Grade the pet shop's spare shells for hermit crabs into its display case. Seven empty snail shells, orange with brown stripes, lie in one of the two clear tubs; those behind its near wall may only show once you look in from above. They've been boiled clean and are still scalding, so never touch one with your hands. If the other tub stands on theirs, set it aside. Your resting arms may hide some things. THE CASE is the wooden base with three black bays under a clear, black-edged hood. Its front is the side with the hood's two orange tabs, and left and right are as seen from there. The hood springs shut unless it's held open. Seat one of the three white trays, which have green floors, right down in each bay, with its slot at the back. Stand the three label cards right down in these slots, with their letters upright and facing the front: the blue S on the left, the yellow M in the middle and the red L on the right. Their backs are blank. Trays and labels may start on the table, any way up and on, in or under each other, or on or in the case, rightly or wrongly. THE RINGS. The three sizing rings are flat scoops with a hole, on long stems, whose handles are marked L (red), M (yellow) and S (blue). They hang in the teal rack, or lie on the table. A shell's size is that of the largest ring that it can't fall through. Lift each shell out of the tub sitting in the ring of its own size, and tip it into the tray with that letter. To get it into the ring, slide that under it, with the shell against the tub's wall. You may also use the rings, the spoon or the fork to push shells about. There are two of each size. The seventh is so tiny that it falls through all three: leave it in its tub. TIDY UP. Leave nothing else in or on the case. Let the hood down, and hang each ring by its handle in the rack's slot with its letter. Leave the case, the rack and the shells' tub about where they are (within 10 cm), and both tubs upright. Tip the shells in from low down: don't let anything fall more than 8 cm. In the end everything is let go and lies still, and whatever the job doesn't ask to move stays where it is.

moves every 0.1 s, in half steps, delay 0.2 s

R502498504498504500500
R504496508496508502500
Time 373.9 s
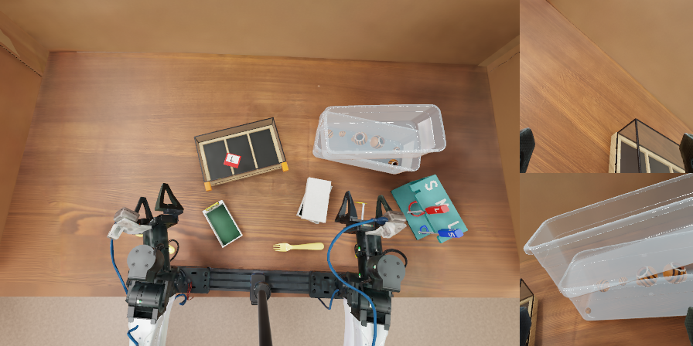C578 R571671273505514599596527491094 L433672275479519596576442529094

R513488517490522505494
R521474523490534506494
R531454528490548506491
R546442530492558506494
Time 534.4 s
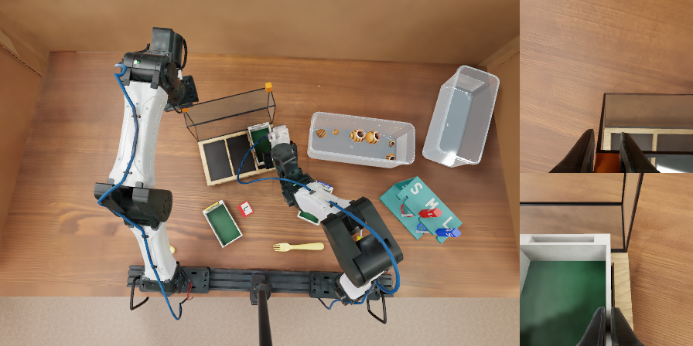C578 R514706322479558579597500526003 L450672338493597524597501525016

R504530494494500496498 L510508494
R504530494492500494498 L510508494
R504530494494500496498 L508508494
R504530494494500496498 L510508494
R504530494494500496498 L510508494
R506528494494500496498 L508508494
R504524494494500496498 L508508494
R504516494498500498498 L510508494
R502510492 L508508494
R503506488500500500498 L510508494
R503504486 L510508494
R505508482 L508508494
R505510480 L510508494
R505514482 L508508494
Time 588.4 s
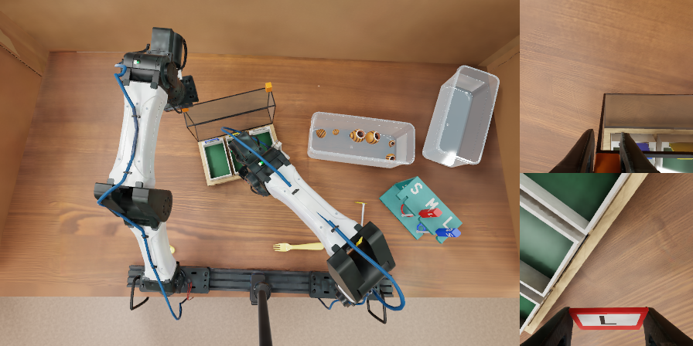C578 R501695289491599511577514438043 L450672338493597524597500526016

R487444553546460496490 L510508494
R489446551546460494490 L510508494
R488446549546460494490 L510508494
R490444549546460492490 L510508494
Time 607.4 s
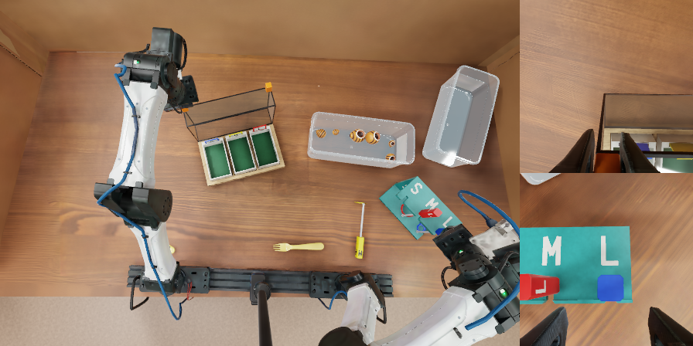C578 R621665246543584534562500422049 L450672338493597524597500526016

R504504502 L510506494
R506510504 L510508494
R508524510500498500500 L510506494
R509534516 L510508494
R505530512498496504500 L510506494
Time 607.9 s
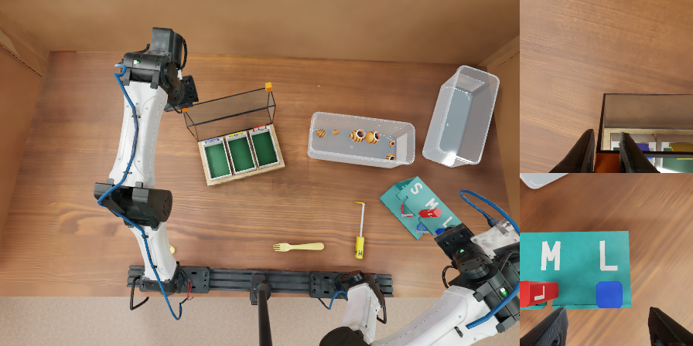C578 R623665247544583534562500422049 L450672338493597524597500526016

R503528510 L510506494
R503524512 L510508494
R503524512 L508506494
R501524512 L510508494
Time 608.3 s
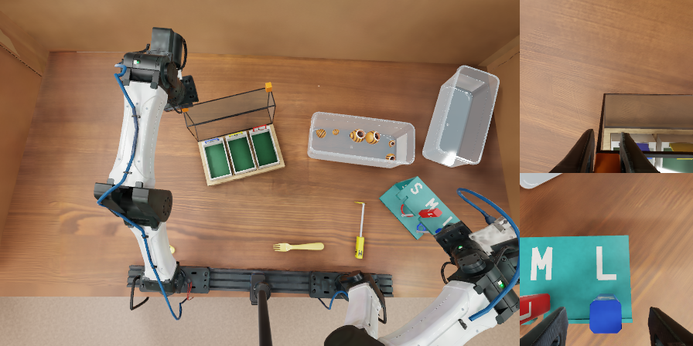C578 R625670248544583534562500422049 L450672338493597524597500526016

R499518510 L510506494
R498516508 L510506494
R500516506500498502500 L510506494
R502518504 L510506494
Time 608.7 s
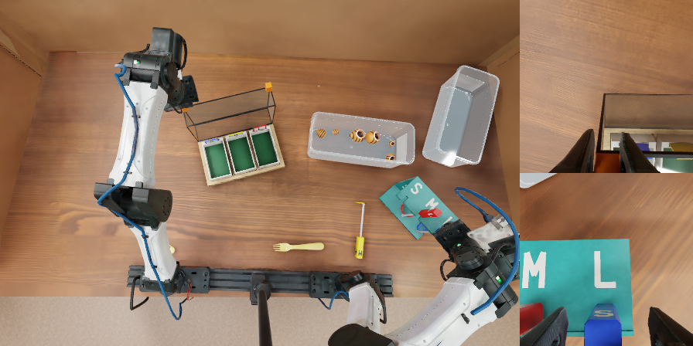C578 R627673249543584534562500422049 L450672338493597524597500526016

R500516504500500502500 L510506494
R498512504 L510508494
R496508502 L510506494
R496506502 L510508494
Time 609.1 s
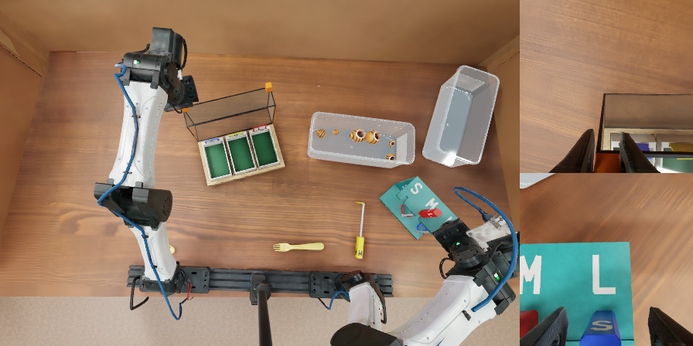C578 R628674250544583534562500421049 L450672338493597524597500526016

R494504502 L510506494
R494504502 L508506494
R496504500 L510506494
R496502500 L510506494
R498502502 L510506494
L508506494
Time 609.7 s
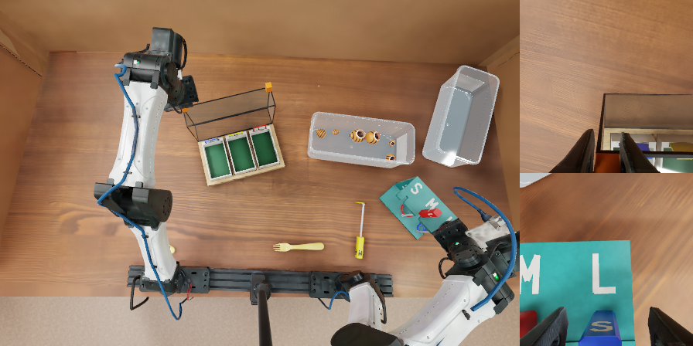C578 R627675250543584534562500421049 L450672338493597524597500526016

L510508494
L510508494
L508508492
L510506494
R498500502500498500460 L510508492
R498500502500498500460 L510506494
R500500500500500500481 L510508492
R500500500498500500491 L508506494
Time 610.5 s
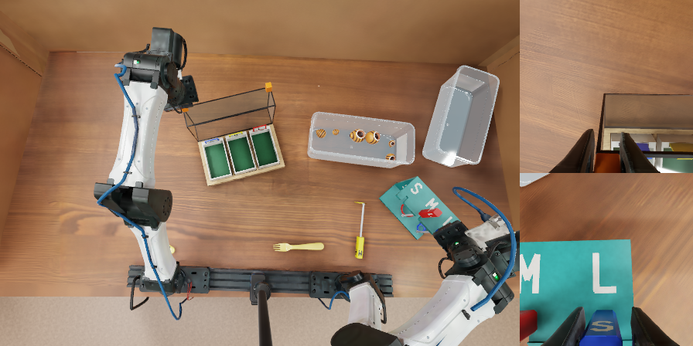C578 R627675250543584534562500421018 L450672338493597524597500526016

R500500500498500500491 L510508494
R500500500500500500491 L510506494
R506480504502500496490 L510508494
R510462505504500494490 L508508494
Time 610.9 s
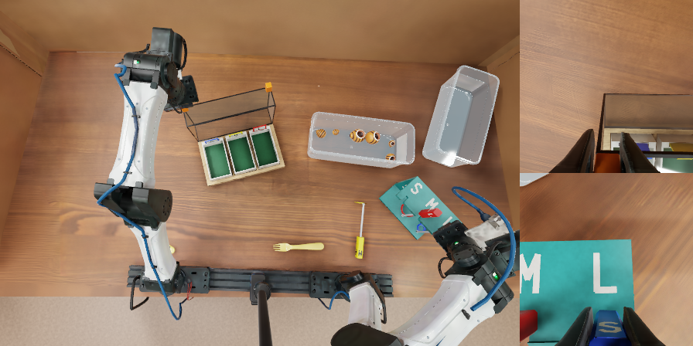C578 R627675250543584534562500421018 L450672338493597524597500526016

R504452500504500494490 L510506494
R498444496504500494490 L510506492
R481446481504500492490 L510508494
R466448466504500492490 L510508494
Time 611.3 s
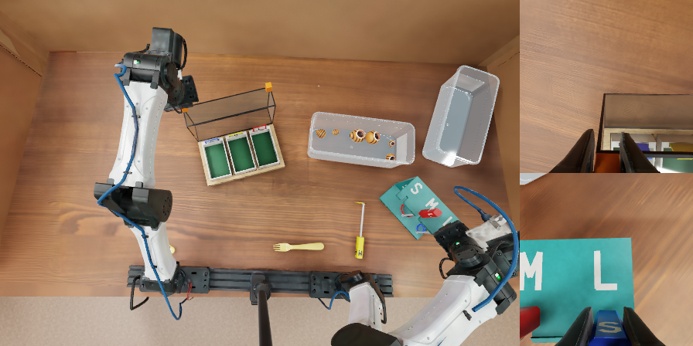C578 R626674249542585533562500421018 L450672338493597524597500526016

R452440462505496490490 L510506494
R444436467504494492490 L510508492
R457442480504492492490 L508506494
R460444508506486492490 L508508492
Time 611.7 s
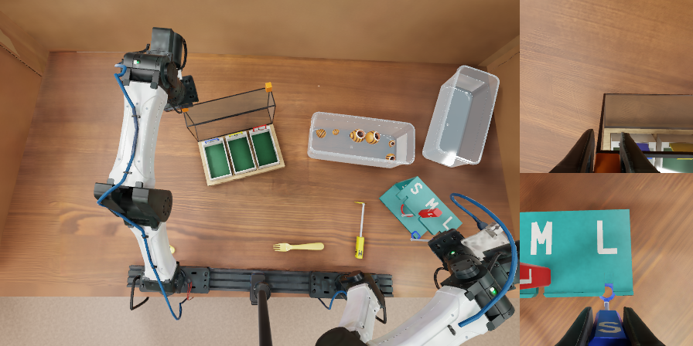C578 R618670244541586532562500421018 L450672338493597524597500526016

R452448532506476492490 L510506494
R438450545506472494490 L510508492
R440448549506474492490 L510508494
R444448549508478494490 L510508494
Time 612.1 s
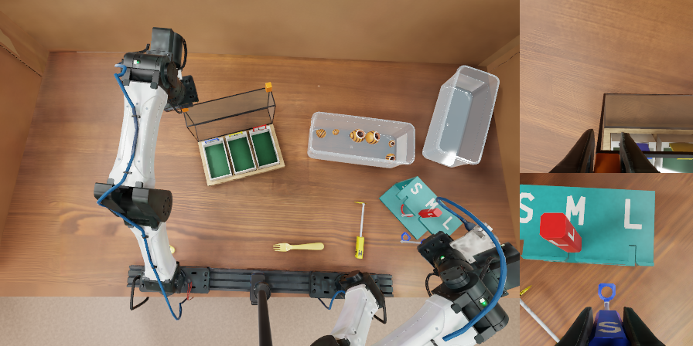C578 R607665246535586537572500431018 L450672338493597524597500526016

R446450549506480494490 L510508492
R466456534506490494490 L508506494
R472456539508492494490 L510508492
R472458547506490496490 L510508494
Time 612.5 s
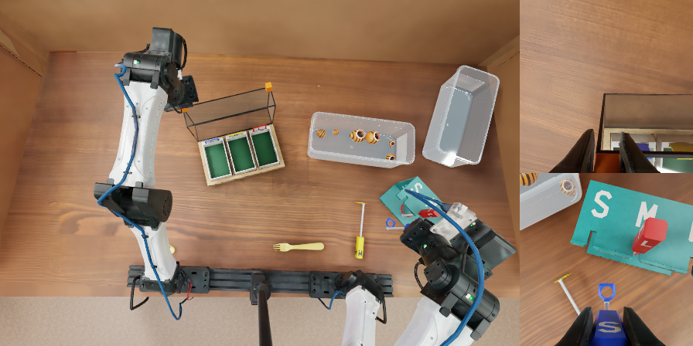C578 R596660255529585544584500445018 L450672338493597524597500526016

R465458562504484496490 L510508492
R480462543506492496490 L508508492
R486462549506494496490 L508508492
R489460563508492496490 L510508492
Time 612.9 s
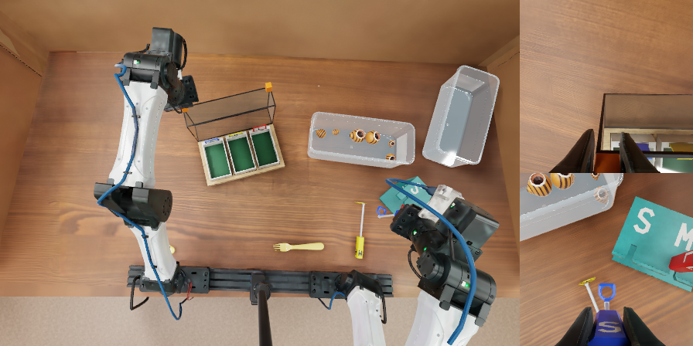C578 R590658263523586546589500454018 L450672338493597525597500526016

R484452579510486495490 L510508492
R491462559510492495490 L510508492
R491464561508490496490 L510508494
R490456571510488495490 L510508492
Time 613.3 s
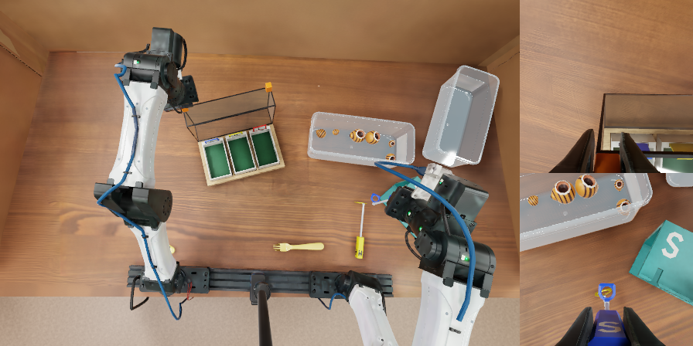C578 R586657273519586547592500462018 L450672338493597525597500526016

R488454589510484495490 L510506492
R491462567510488495490 L510508492
R489460567510486495490 L510506494
R487456569510484495490 L510508492
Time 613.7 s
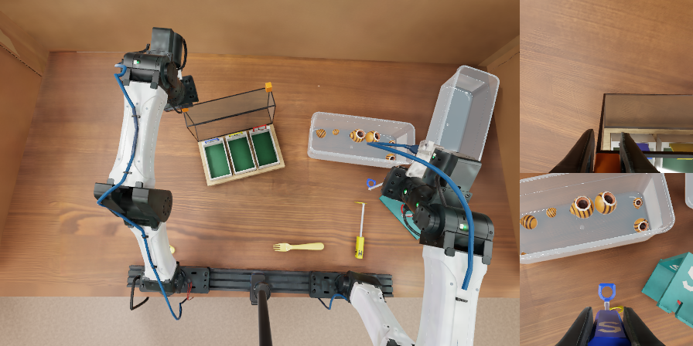C578 R584655284516586548595500469018 L450672338493597525597500526016

R486456575510482497490 L510508494
R487462567508484498490 L510508492
R490464549510486497490 L508508494
R490464541510488497490 L510508492
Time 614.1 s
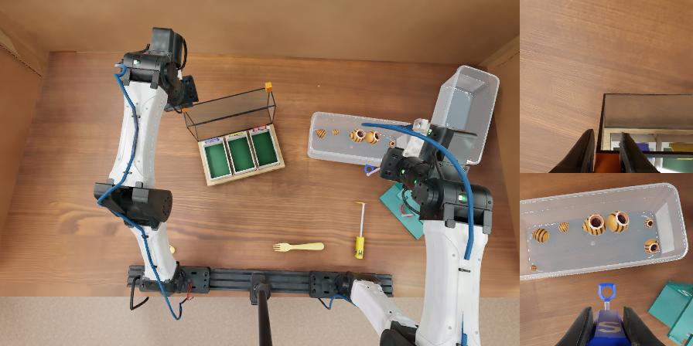C578 R582653294513586549597499475018 L450672338493597525597500526016

R492466536510488497490 L510508494
R492466538510490497490 L508508492
R494470532508490498490 L510506492
R494468530510492499490 L510508492
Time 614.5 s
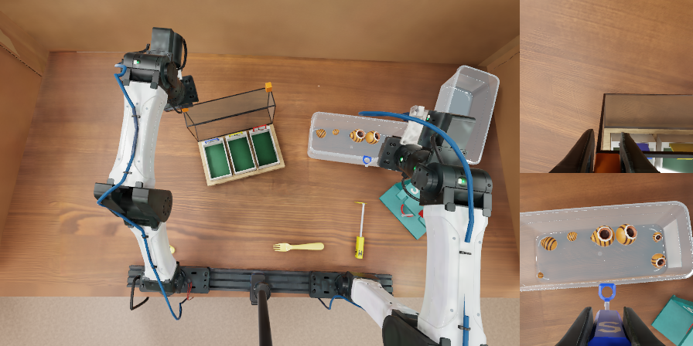C578 R581652300511586550598499480018 L450672338493597525597500526016

R495468528510492499490 L510508494
R493468526508492500490 L510508492
R493470528508492498490 L510508492
R495472522508492498490 L508508492
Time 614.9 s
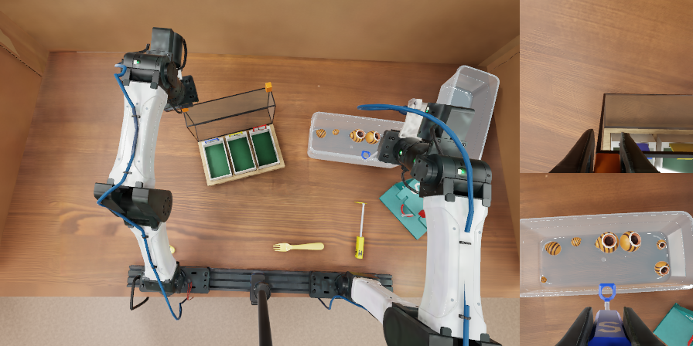C578 R580651303510586551598499482018 L450672338493597525597500526016

R497474514508494500490 L510508492
R499474510508496500490 L510508492
R498472508508496500490 L510508492
R500472508508496498490 L510506492
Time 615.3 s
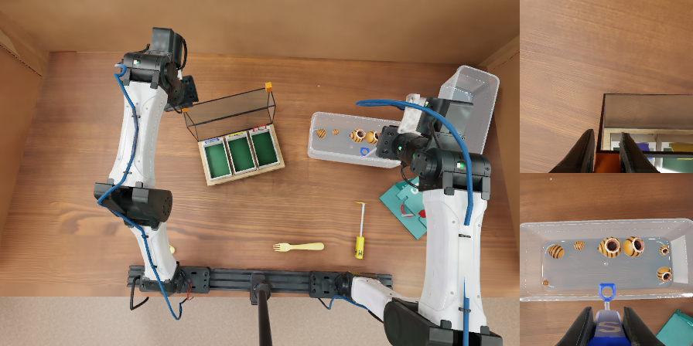C578 R579651305509586551599500484018 L450672338493597525597500526016

R501472510508496498490 L508508492
R500478506506498500490 L510508494
R500488502 L510508492
L510506492
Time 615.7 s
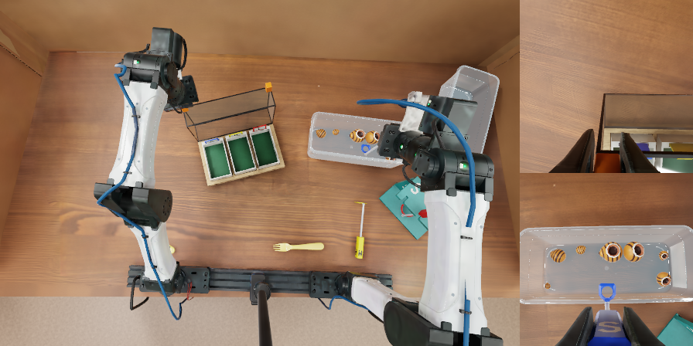C578 R579648306508584553599499485018 L450672338493597525597500526016

L510506492
L510506494
L508508492
L510508494
L510508492
R491500512 L508506494
R481500525 L510508492
R464502548 L510506494
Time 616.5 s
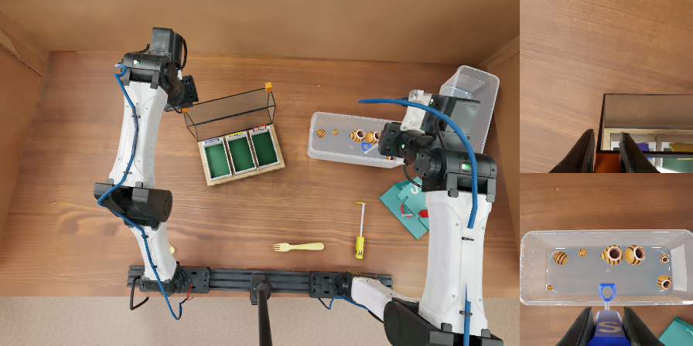C578 R579647306508584554599500486018 L450672338493597525597500526016

R451506561496500500490 L510508492
R449506567 L510506494
R470506544498506498490 L510508492
R476524539498508498490 L510508494
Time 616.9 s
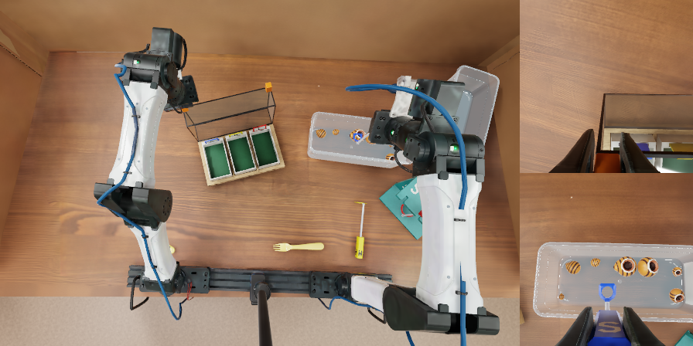C578 R572647314505584554600500490018 L450672338493597525597500526016

R476538539498508498490 L508508492
R480536535500508498490 L508508494
R489550523500508498490 L510508492
R500552508500508498490 L510508492
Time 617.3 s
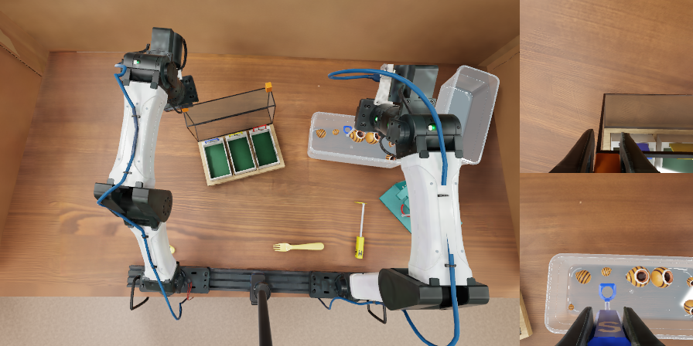C578 R567650321505585553600500490018 L450672338493597525597500526016

R504566496494506498490 L508508492
R503560490494504498490 L508508492
R504542492 L510508492
R504536492 L510508492
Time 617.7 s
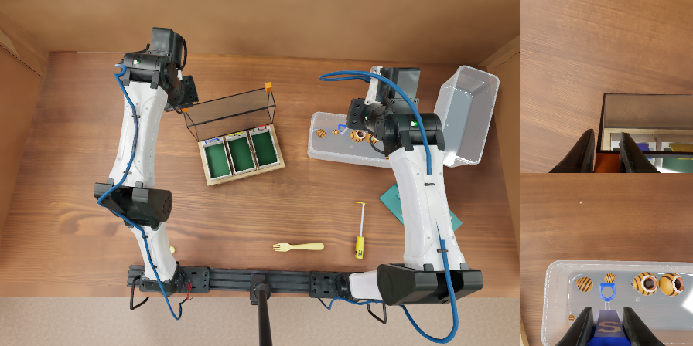C578 R566658324506585553599500489018 L450672338493597525597500526016

R504528492 L508508492
R504526492498504500490 L510506492
R503526490 L510506492
R504524492 L510508492
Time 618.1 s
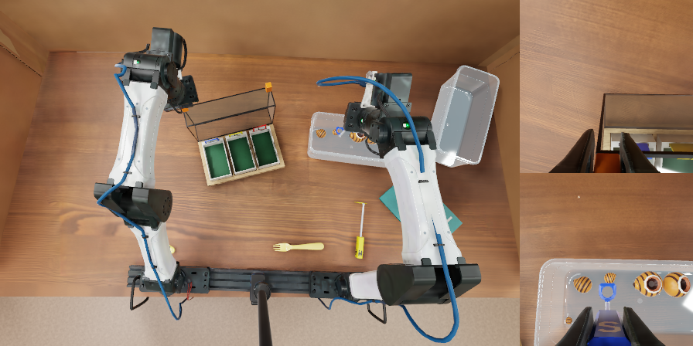C578 R566662324506585552599500489018 L450672338493597525597500526016

R505528490 L510508494
R505524490 L508508492
R503518490 L510506492
R504512492 L510508492
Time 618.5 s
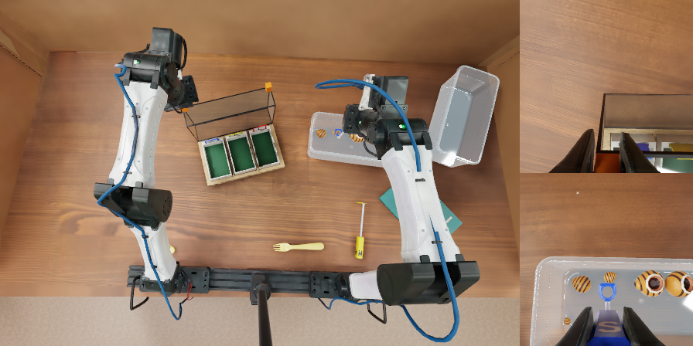C578 R566665325506585552599500489018 L450672338493597525597500526016

R504508492 L510508494
R504508492 L508508492
R502508492 L510506494
R504508492 L510506492
R504504492 L508506494
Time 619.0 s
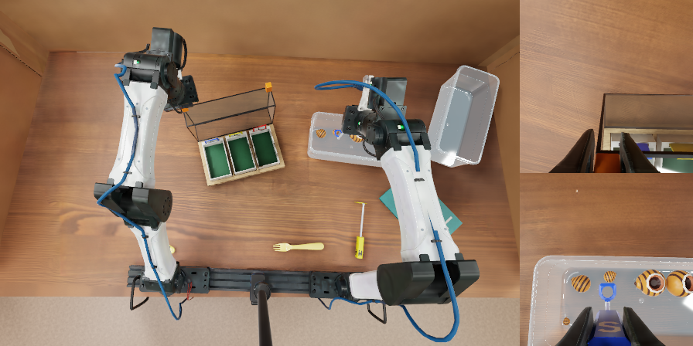C578 R566666324506585552599500489018 L450672338493597525597500526016

R504498494 L510506494
R502492496 L510506494
R502492498 L508506494
R502496500 L508506494
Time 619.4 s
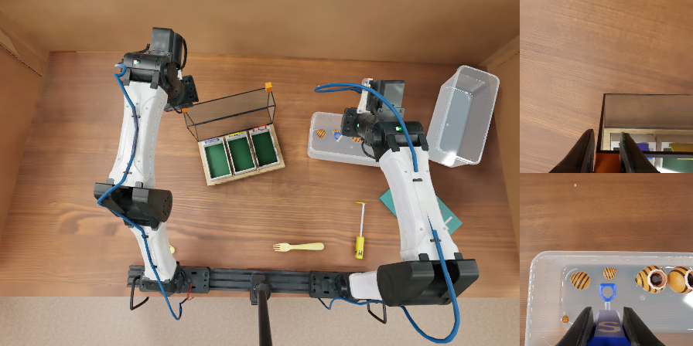C578 R566668323506586551599500489018 L450672338493597525597500526016

L510506494
L510506494
L508506494
L508506494
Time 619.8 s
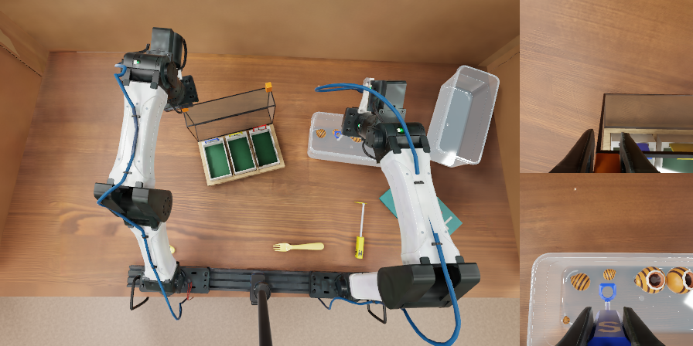C578 R566667323506585552599500488017 L450672338493597525597500526016

L510506494
R500508502 L510508494
R500514502496500500490 L510506494
R500528506494500500490 L508506494
R501542510490500501490 L508508494
R501556512486500501490 L510506494
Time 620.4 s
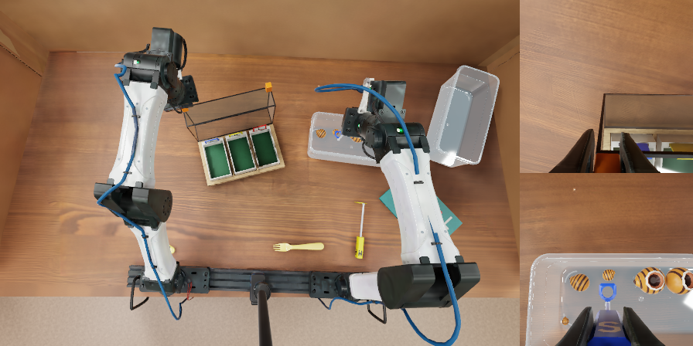C578 R567667324506585552599500488017 L450672338493597525597500526016

R501568514484500499490 L510506492
R501558512488500499490 L508506494
R501548512490500501490 L510508492
R500544508490500501490 L510506494
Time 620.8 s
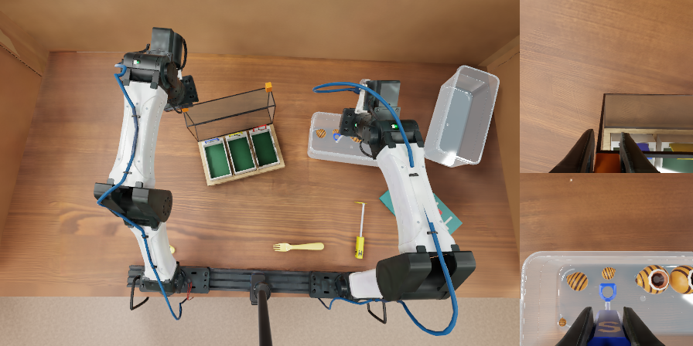C578 R567672325507587549599499488017 L450672338493597525597500526016

R498546508488500501490 L508508492
R500544508490500501490 L510506494
R500536508492500500490 L510508492
R500534508492500500490 L510508494
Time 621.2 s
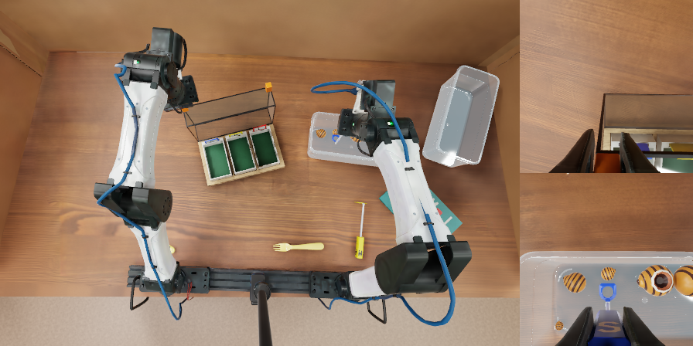C578 R567677326507589546599499488017 L450672338493597525597500526016

R500538508492500500490 L508506492
R500538508492500500490 L508506492
R500532506492500500490 L510506492
R500528504492500500490 L510508492
